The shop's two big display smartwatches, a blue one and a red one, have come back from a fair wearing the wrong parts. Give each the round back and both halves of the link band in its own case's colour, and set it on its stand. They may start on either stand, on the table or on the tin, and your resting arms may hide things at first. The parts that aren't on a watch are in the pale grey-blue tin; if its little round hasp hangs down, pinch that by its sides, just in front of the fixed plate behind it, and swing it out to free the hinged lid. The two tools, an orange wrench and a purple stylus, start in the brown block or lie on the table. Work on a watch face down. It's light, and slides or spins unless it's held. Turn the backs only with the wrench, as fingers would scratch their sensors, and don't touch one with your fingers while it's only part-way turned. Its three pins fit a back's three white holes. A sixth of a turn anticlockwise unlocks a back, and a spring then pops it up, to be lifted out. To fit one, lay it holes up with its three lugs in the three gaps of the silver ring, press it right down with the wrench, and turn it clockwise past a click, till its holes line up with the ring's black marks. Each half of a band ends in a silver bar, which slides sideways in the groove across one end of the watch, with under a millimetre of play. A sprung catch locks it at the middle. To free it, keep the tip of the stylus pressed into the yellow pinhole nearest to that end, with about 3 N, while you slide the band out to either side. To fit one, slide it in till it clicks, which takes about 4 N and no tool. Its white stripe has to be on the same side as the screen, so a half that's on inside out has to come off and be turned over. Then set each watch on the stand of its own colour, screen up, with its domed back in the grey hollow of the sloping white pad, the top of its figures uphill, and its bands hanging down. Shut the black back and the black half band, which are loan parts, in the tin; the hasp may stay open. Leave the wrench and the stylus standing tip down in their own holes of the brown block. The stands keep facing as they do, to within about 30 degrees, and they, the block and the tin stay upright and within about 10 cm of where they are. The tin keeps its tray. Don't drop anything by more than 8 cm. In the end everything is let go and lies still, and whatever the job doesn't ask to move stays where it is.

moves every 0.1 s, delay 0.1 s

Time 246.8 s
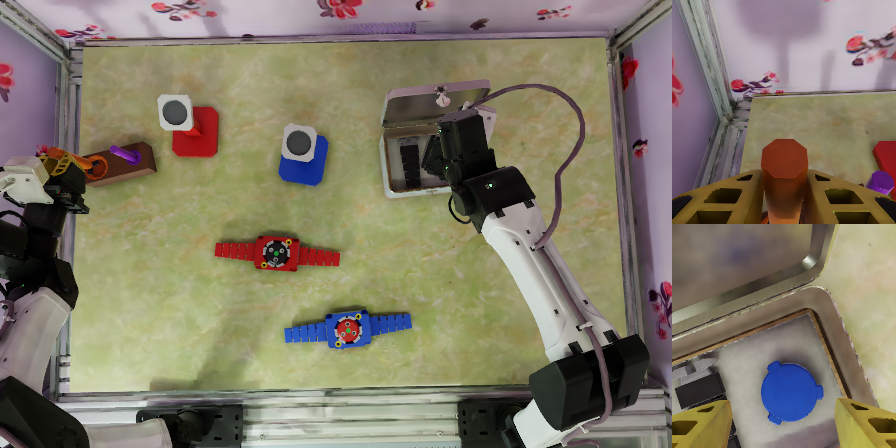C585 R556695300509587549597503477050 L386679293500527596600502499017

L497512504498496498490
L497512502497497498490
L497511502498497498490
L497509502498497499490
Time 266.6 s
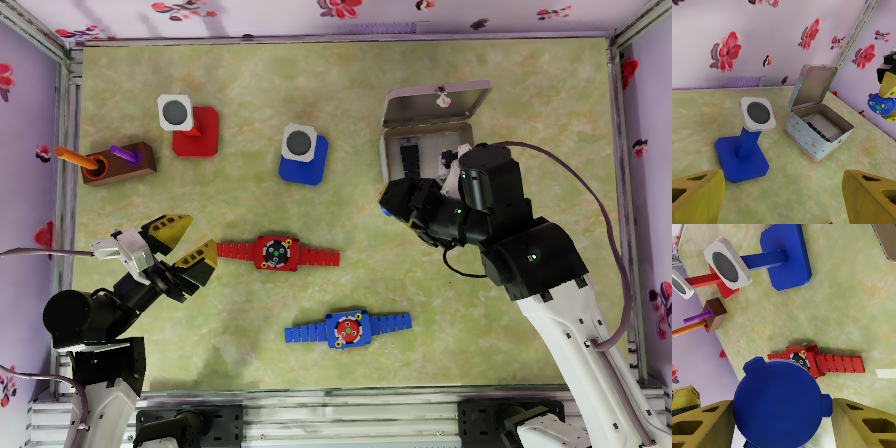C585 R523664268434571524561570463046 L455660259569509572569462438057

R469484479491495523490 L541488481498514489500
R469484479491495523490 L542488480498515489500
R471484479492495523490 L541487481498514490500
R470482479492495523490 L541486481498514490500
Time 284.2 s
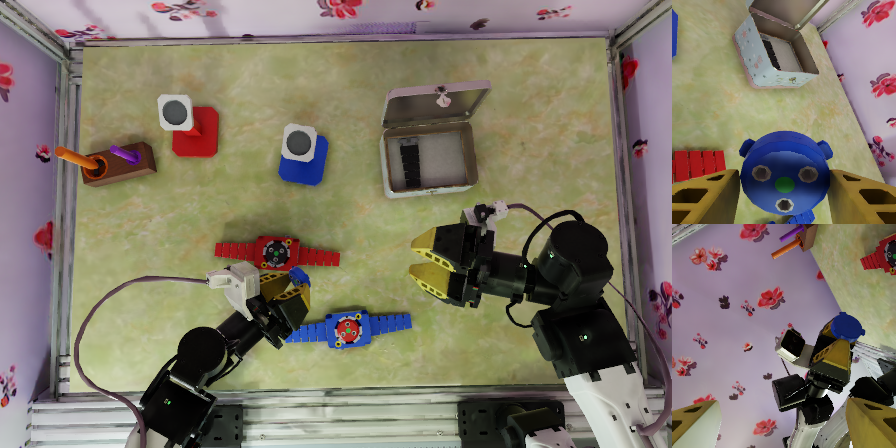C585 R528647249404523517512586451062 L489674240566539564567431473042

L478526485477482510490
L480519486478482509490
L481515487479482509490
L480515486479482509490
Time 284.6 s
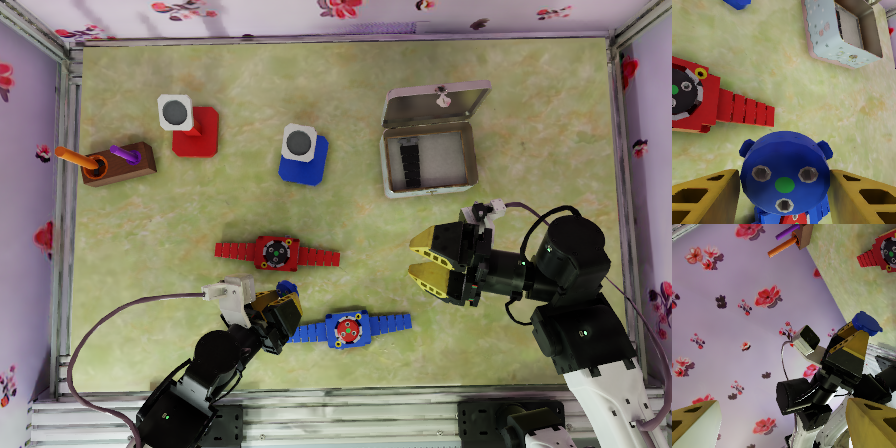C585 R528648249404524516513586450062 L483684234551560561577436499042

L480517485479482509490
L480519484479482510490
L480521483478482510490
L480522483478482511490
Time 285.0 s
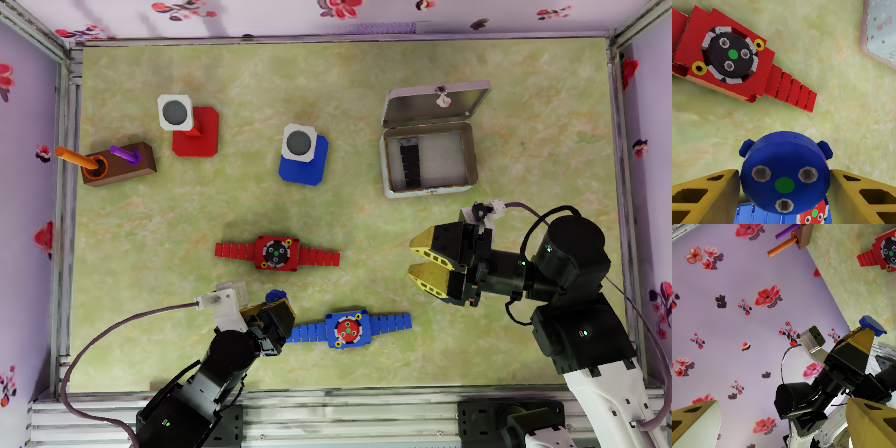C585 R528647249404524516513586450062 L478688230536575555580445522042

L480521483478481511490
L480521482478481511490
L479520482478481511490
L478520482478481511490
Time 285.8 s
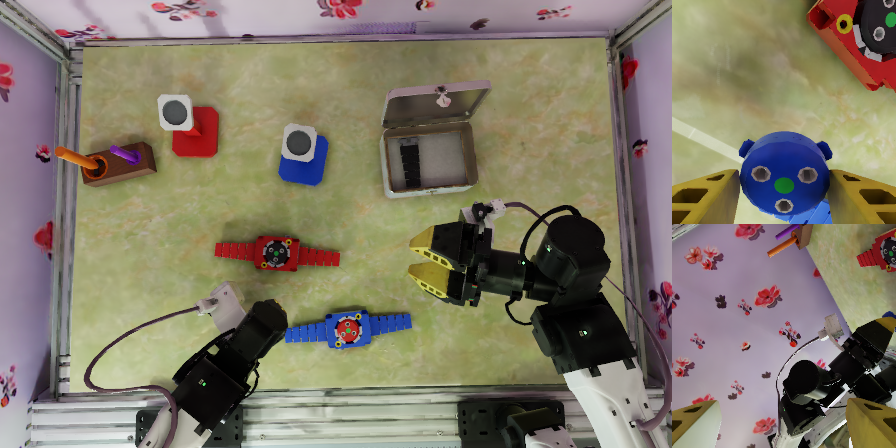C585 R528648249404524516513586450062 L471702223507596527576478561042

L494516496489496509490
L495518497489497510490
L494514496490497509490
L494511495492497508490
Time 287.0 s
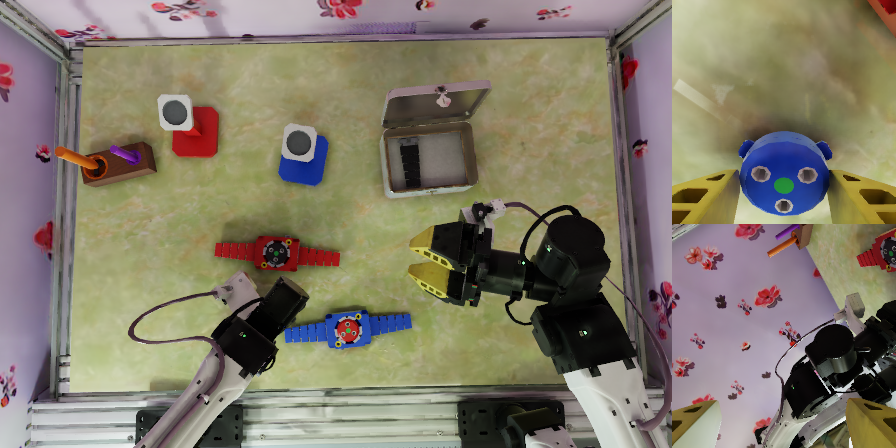C585 R528648249404524516513586450062 L471713223494599511576498565042

L493502494495498505490
L493502493495498505490
L493502493495498505490
L493502493495498505490
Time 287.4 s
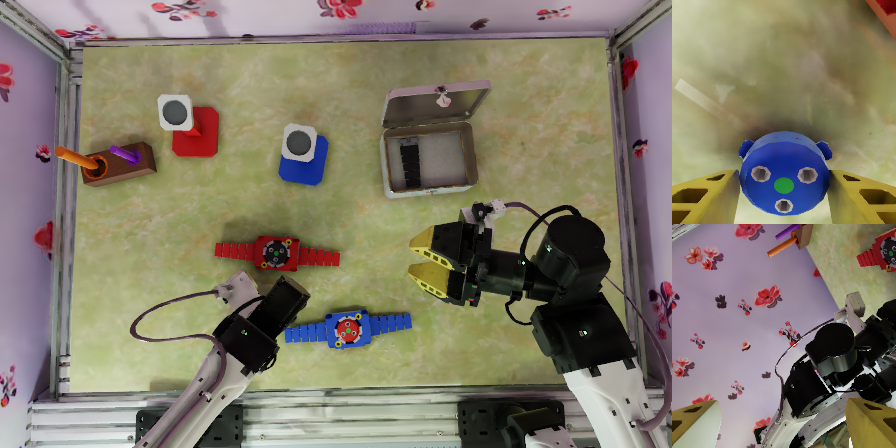C585 R528648249404524516513586450062 L471714223493599510576499565042

L493501494496498504490
L495501495497499502490
L497500497
hold
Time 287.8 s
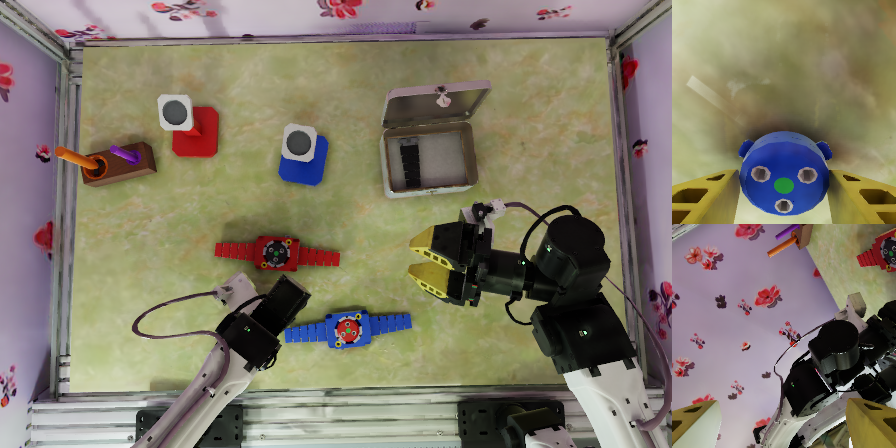C585 R528648249404524516513586450062 L469714221490599506575504566042

hold
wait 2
L500502501500500500490
L501504500499500501490
L501504500499500501515
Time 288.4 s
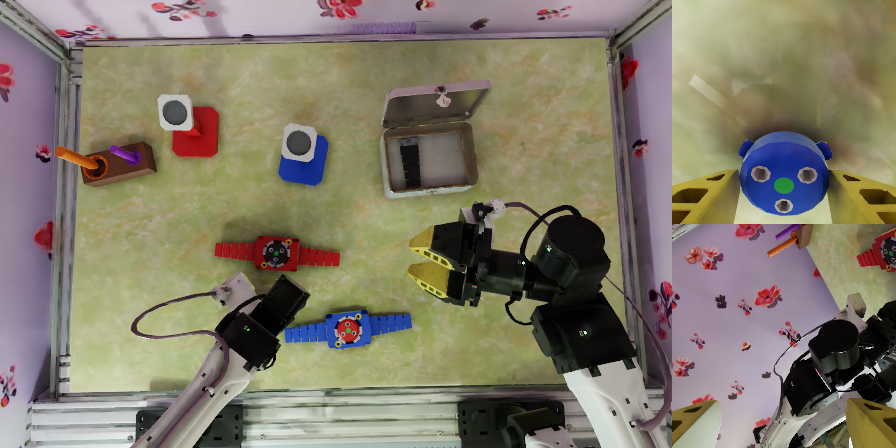C585 R528647249404524516513586450062 L469714221489599505574504567042

L501503501499500501515
L502501501500500500512
hold
hold
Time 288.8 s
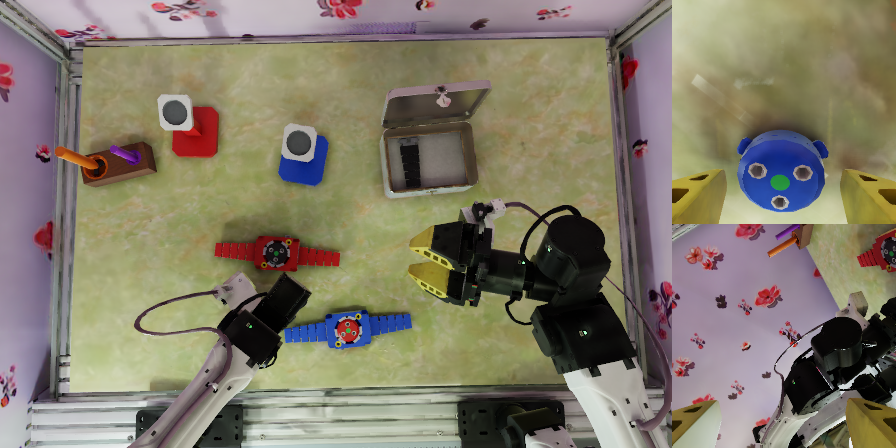C585 R528647249404524516513586450062 L469715221489599504574506567055

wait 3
L501490501504500497500
L501479501509500493500
L501468502513500490500
L500462500515500488500
L495464500515501489500
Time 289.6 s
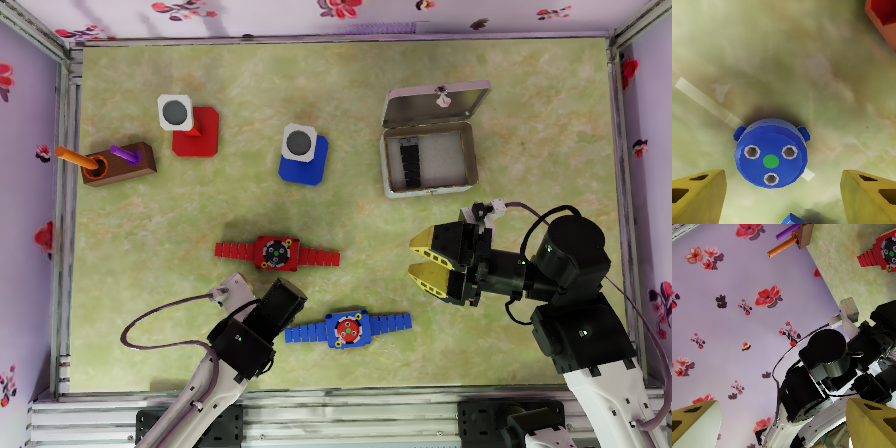C585 R528647249404524516513586450062 L470708223495599513574495567055

L490467501514501491500
L478475508510501496500
L470482517507502501500
L468489519504504504500
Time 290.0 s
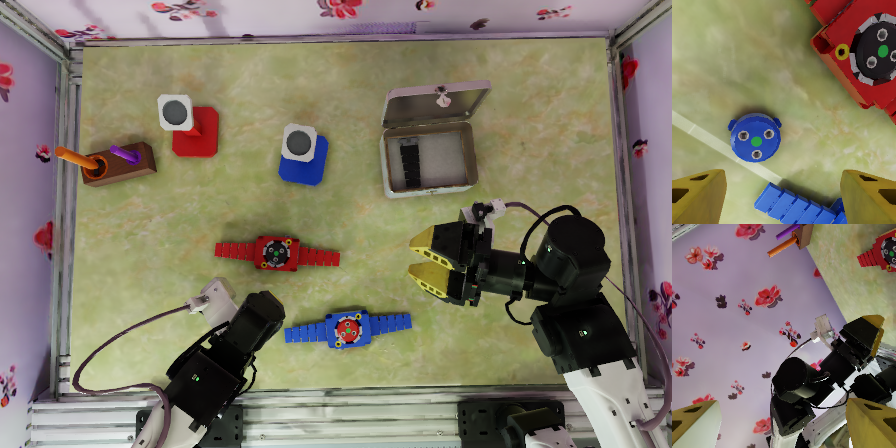C585 R528647249404524516513586450062 L467697225504596528571478567056

L470488522504506505500
L473483528505508505500
L474480533506508504500
L473482534506508505500
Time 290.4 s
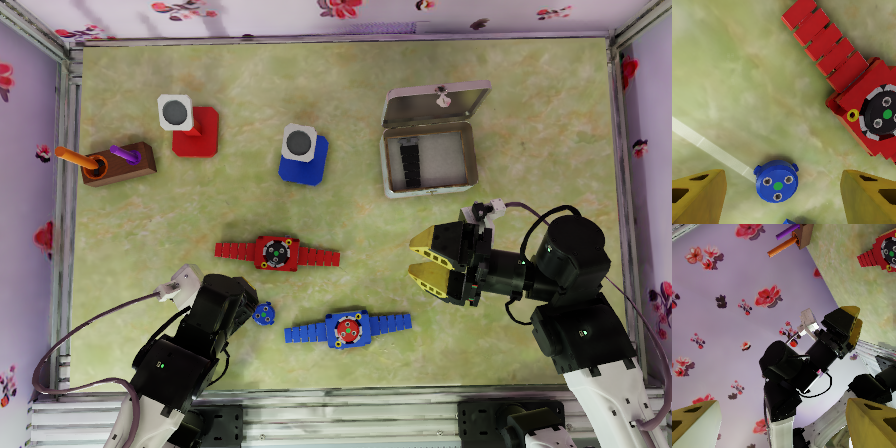C585 R528647249404524516513586450062 L455694232499596529571480568056

L472484532505509505500
L473484530505509505500
L472483531505509505500
L473483532506508505500
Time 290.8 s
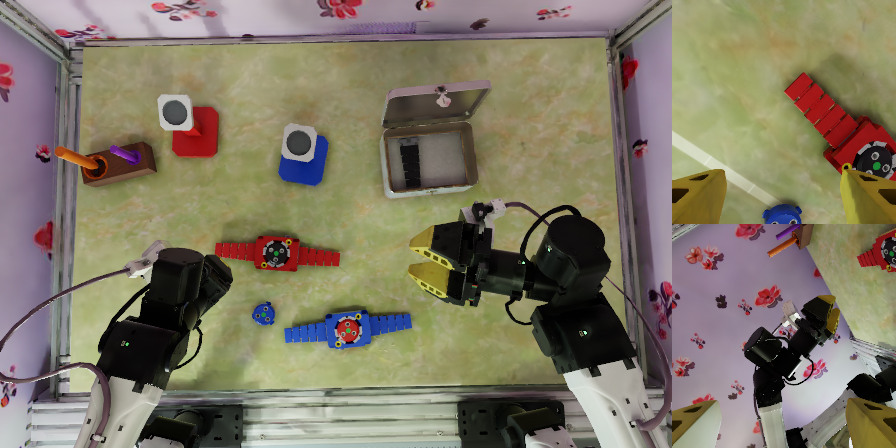C585 R528647249404524516513586450062 L444690241494595532573483566056

L474483533506508505500
L473483533506508505500
L472482534506508505500
L472482534506508505500
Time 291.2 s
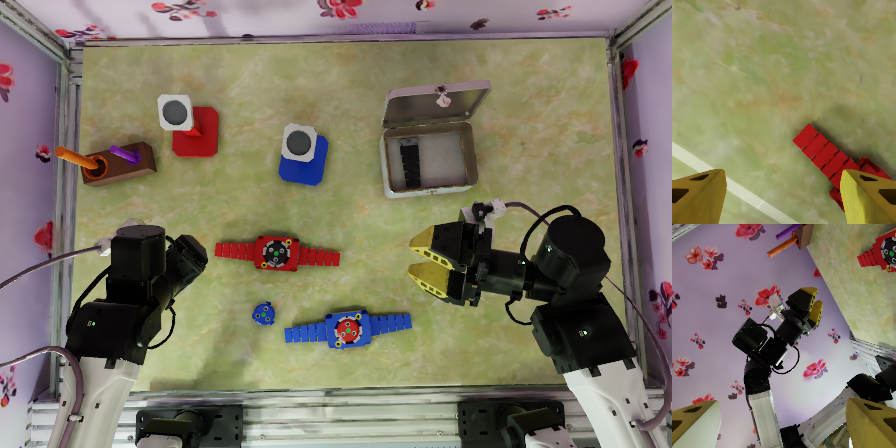C585 R528647249404524516513586450062 L434686249489594534575486564056

L473482535506508505500
L473482535506508505500
L473482535506508505500
L472482535507507505500
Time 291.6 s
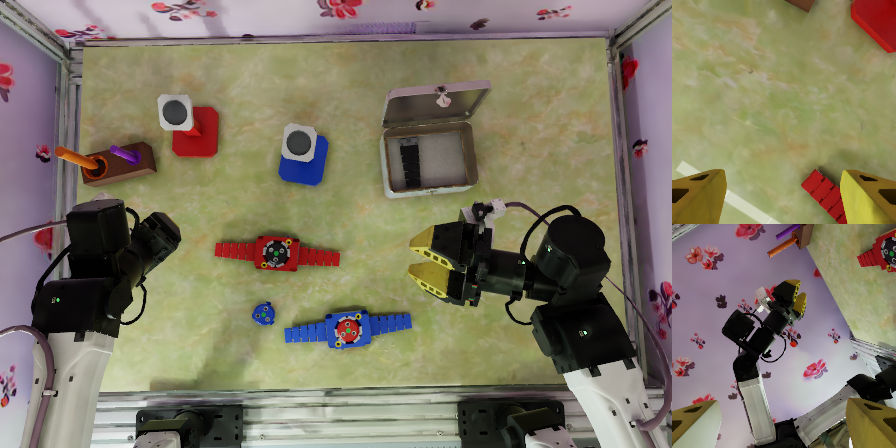C585 R528647249404524516513586450062 L423682258485592536577488562056

L472482535507507505500
L472482536507507505500
L471481537507507505500
L471481537507507505500
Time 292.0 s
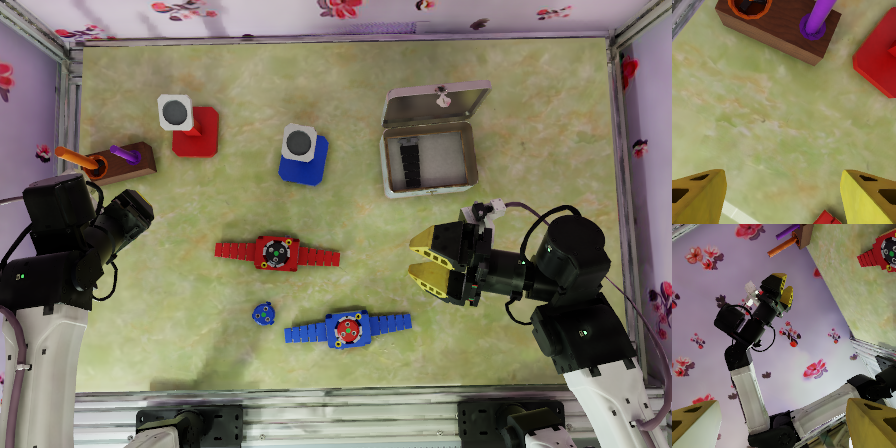C585 R528647249404524516513586450062 L413678267481590539579491561056

L472481536507507505500
L472482536507507505500
L471482535507507506500
L472483534506507505500
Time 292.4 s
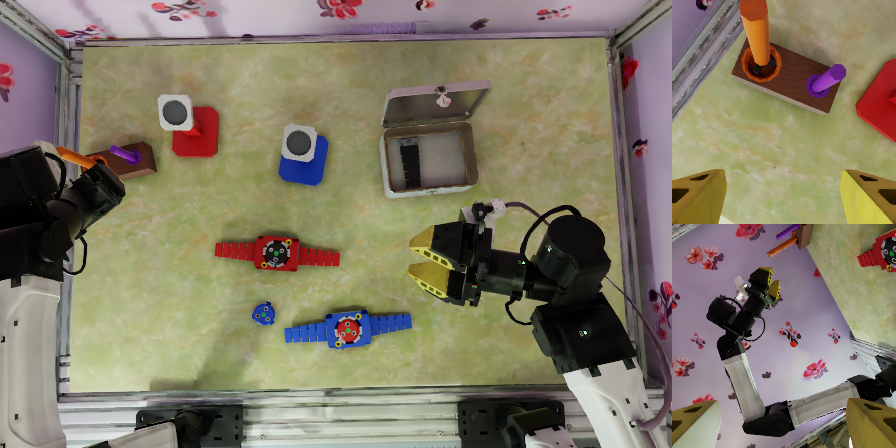C585 R528647249404524516513586450062 L402673277476587542581493559056

L472483534506507505500
L471483535506507505500
L472484534506507505500
L483488524505507504500
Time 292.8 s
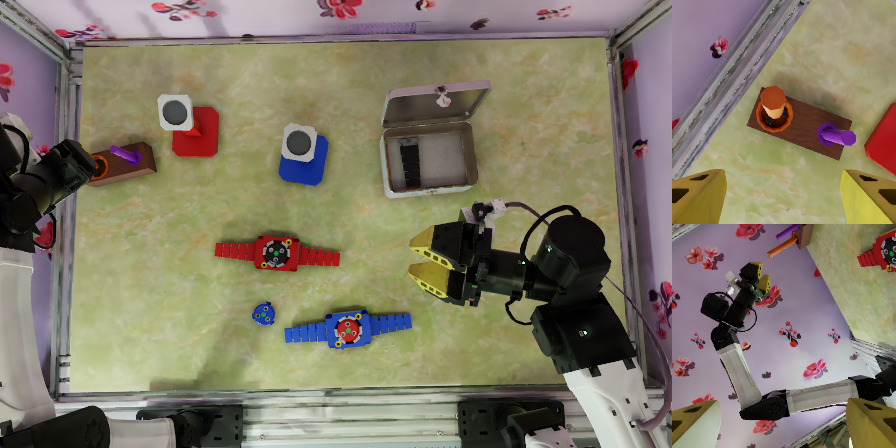C585 R528647249404524516513586450062 L391669285472585545582497557056

L487496521504506502500
L490501520502506501500
L487502524502506501500
L490502519502505501500
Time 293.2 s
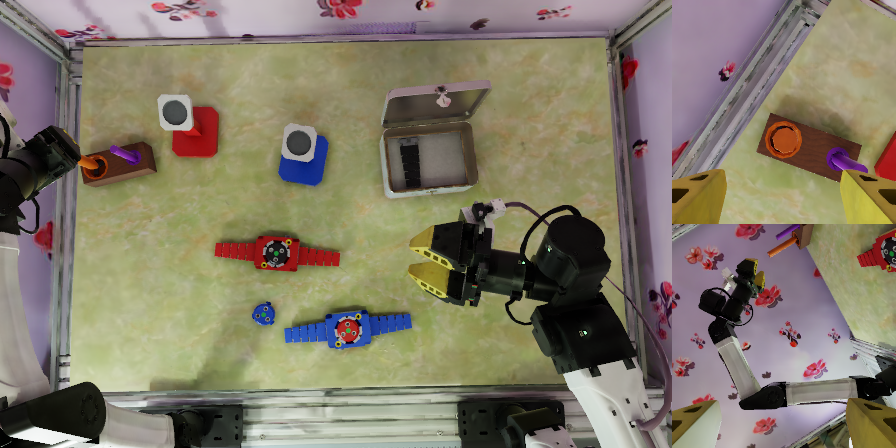C585 R528647249404524516513586450062 L386669290470584545583499556056

L496504512502505500500
L500505509502504499500
L501505510502504499500
L501508510502504499500
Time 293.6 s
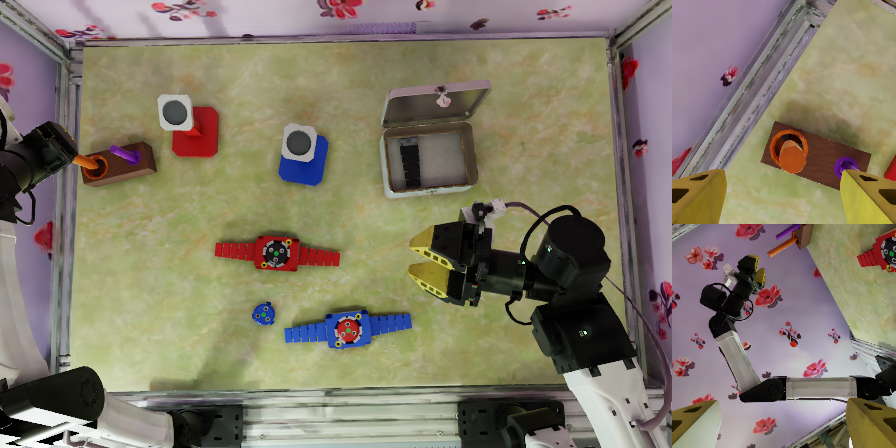C585 R528647249404524516513586450062 L384671291470585544583501555056

L501509510501504498500
L501508510502504498500
L501509510501504498500
L501505511502504499500
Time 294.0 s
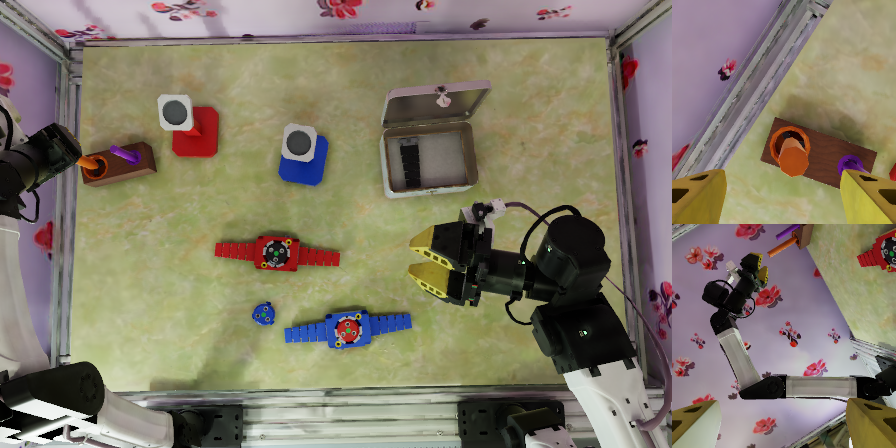C585 R528647249404524516513586450062 L384675291471586541583501555056

L501502511503504499500
L501498511504504499500
L501495511505504500500
L501495511505504500500
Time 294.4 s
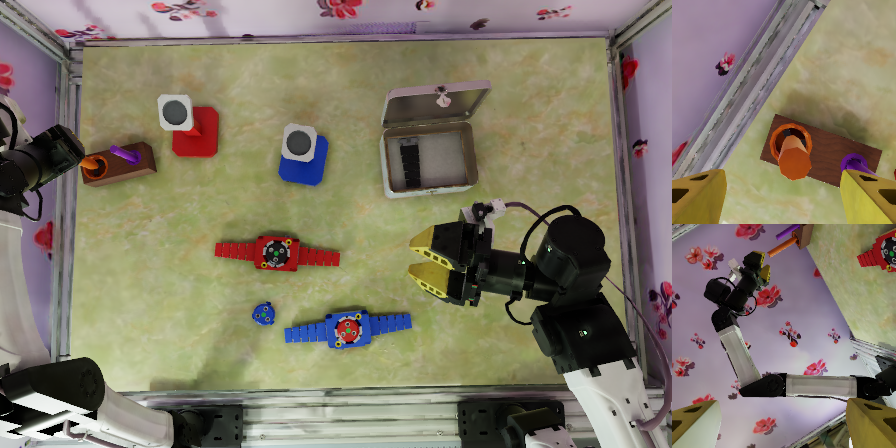C585 R528647249404524516513586450062 L384677291472587540583502555056

L501495511505504500500
L500496511505504500500
L499495510505503500500
L498496509505501500500
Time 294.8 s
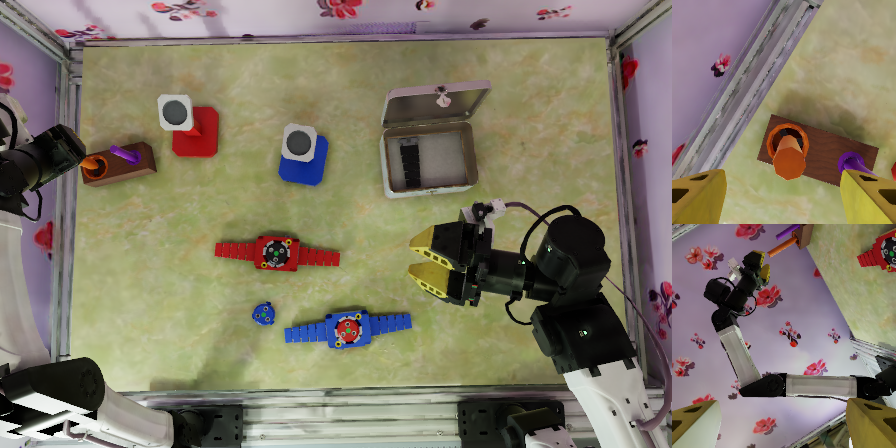C585 R528647249404524516513586450062 L384677292473587541585501553056

L498496507504500500500
L498498504
L499499502
hold
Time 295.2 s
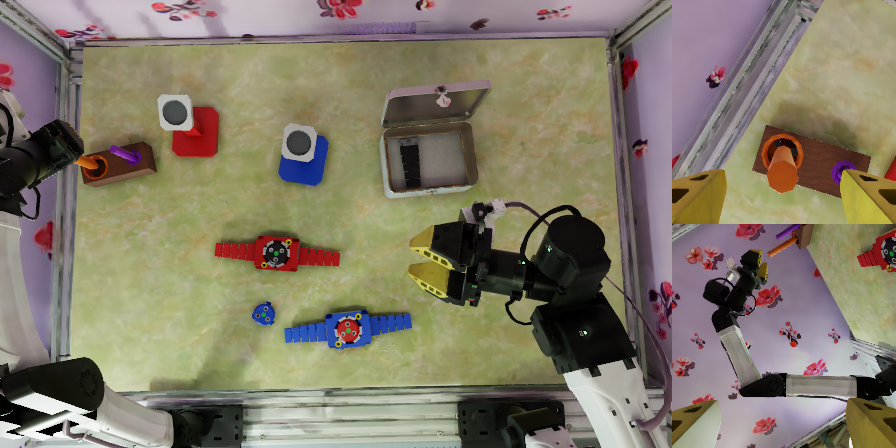C585 R528647249404524516513586450062 L384676294474586545585499552056

hold
hold
L498504500500492501489
L496507502501485501489
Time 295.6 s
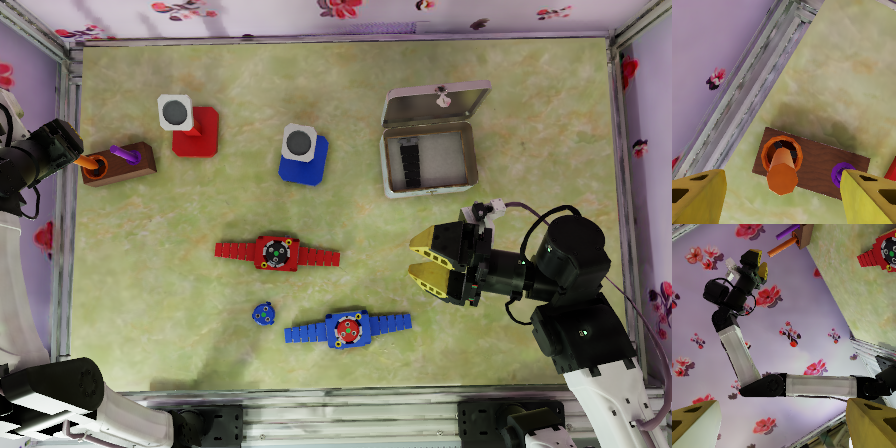C585 R528647249404524516513586450062 L384676294474585545585499552053

L497511501502479501494
L497516498502475502500
L502518497500479503500
L504521495498483503500
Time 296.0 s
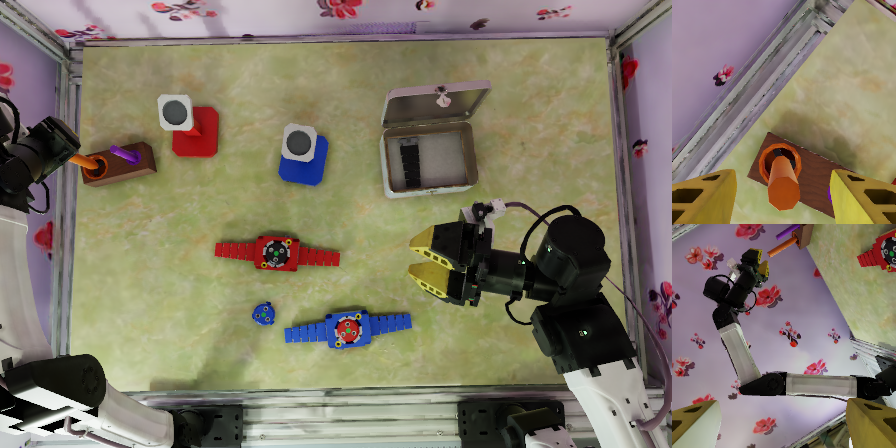C585 R528647249404524516513586450062 L383677295467584543576496565045

L502517495498488503500
L499518494497491502500
L499518494496494502500
L500519494495495502500
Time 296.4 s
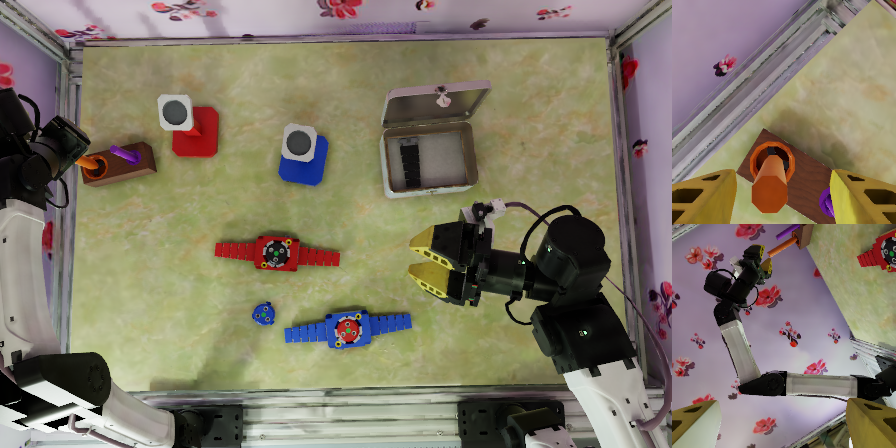C585 R528647249404524516513586450062 L384680296463584540570496572045

L501520493494496502500
L501521493494497502500
L502520493494497502500
L502517493494498502500
